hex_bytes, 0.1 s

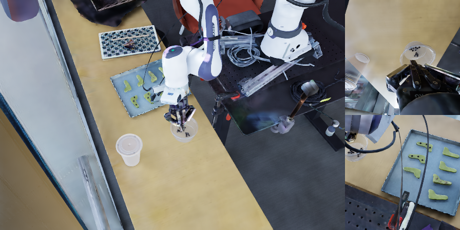R 38 1175 770, 12 94 -31, 92 1 38, 5. Camera 1241, 0 82 58, 100 0 0

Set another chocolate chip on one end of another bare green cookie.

9667FB7B47FE885802FEC
